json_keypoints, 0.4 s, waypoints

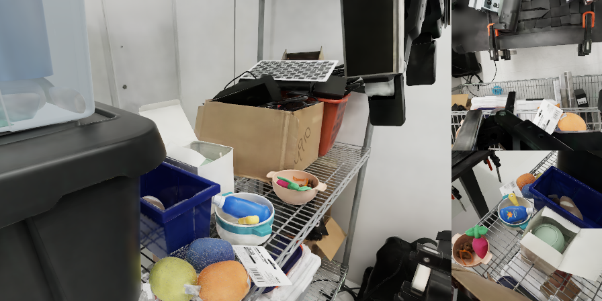R 395 75 333, -17 -22 -96, 2 97 -22, 89. Camera 350 344 380, 65 -67 -36, -73 -69 -1
{"arm": {"points": [416.3, 101.2, 448.5, 394.3, 22.1, 345.5, 396.3, 127.9, 321.1]}}

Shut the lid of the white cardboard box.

{"arm": {"points": [457.3, 91.3, 444.1, 456.0, 10.0, 340.6, 440.9, 114.5, 315.5]}}
